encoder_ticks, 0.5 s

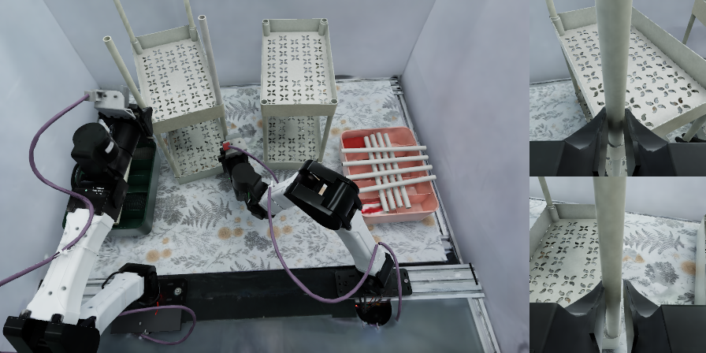R joints 55 125 62 67 39 -3, 399 82 126, 96 28 5, 28 -96 0, 14. L joints -9 53 54 0 1 0, 346 248 358, 99 -16 1, -16 -99 -1, 14. Camera -173 -25 929, 49 0 -87, -4 -100 -2
2679,3468,2754,2807,2490,2019,14,1942,2654,2659,2047,2054,2044,14

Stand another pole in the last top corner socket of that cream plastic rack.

2681,3468,2755,2812,2492,2017,0,1942,2661,2643,1994,2054,2043,0
